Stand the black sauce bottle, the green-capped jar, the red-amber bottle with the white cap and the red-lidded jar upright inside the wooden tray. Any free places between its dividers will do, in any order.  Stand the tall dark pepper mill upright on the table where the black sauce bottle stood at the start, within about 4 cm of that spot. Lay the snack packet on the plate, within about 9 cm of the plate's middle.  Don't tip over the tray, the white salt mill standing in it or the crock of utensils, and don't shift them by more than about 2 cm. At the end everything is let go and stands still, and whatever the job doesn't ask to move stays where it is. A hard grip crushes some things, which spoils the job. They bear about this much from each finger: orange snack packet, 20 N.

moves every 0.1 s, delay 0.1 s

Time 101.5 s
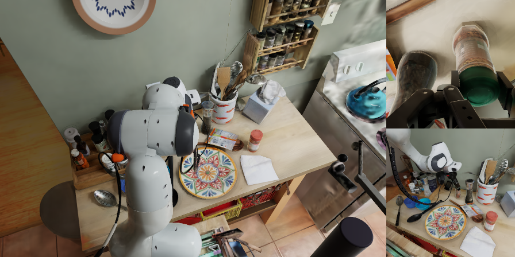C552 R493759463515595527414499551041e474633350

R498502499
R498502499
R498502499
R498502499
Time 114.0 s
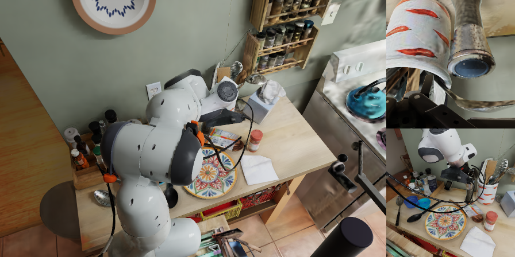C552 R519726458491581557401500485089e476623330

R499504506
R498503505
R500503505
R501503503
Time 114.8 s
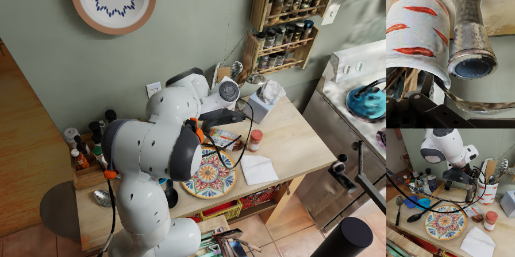C552 R519727460489581558402499483089e476624333

R499499499
R499499498
R499499498
R499499498
R499499498
R499499498
R498504501
R497509504
R495520512
R493531519
R494536524
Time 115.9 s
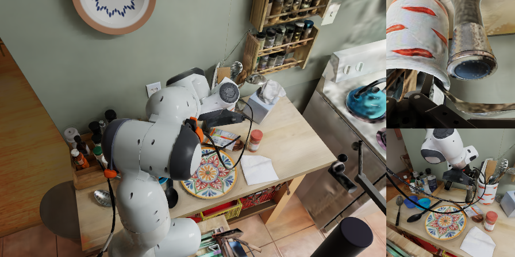C552 R518730461488580558401498483089e475625335

R496536527
R500530524
R503522520
R505513514
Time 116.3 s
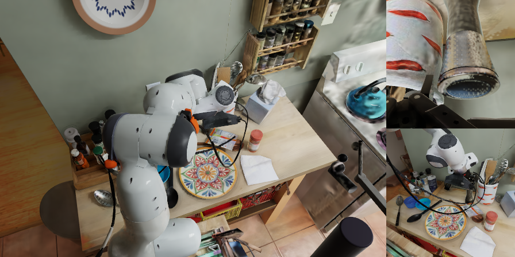C552 R515739466488581557402498482089e473628343

R505507510
R505503507
R503502505
R503502504500501499463
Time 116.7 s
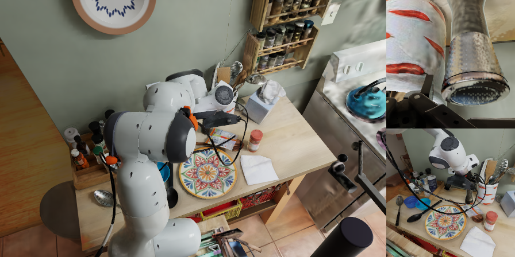C552 R516740468489581557402498483089e473630346

R502503504500501499463
R502504503500501499466
R502503502500501499476
R502502502500501499485
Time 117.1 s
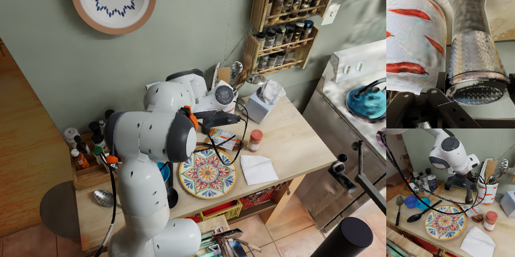C552 R516740468488581558402498483064e473630346

R502502501500501499488
R502502501500501499488
R502502500500501499488
R502503500
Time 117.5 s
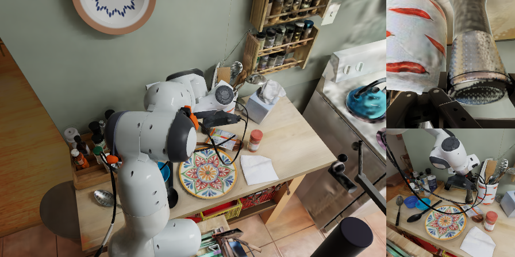C552 R516740469489581558401498483064e473630346

R502503500
R502503499
R502503499
R502503499
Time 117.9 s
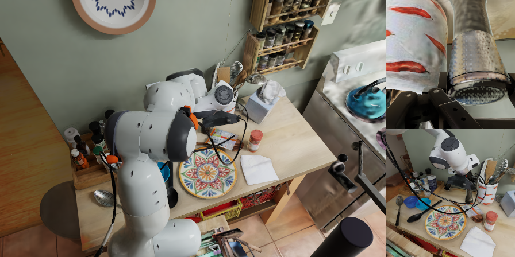C552 R516740469489581558401499484064e473630346

R502503499
R502503499
R502503499
R502503499
R499501495
R496499492
R489493484
R483488475
R470481467499496500490
R459474460499492501490
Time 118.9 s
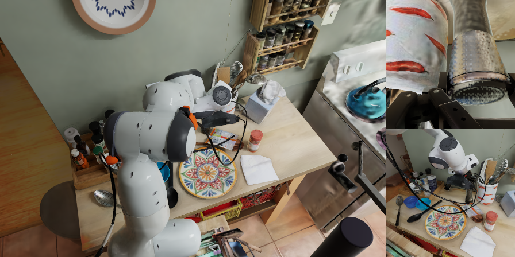C552 R515740467492581558401501484064e473629344

R441466462499487502490
R427459466500484504490
R417456478501482504490
R412458487502481505490
